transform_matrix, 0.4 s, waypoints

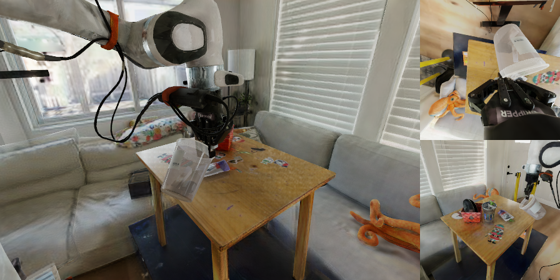R 479 -76 146, 0 -6 -100, -3 100 -6, 6. Camera 133 -437 385, 64 67 -38, 72 -70 -3
matrix: -1.000 -0.027 0.003 0.479 -0.027 0.998 -0.057 -0.076 -0.002 -0.057 -0.998 0.146; gripper: 0.006

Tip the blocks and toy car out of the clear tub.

matrix: -0.957 -0.208 -0.201 0.473 -0.204 0.978 -0.039 -0.136 0.204 0.004 -0.979 0.142; gripper: 0.000
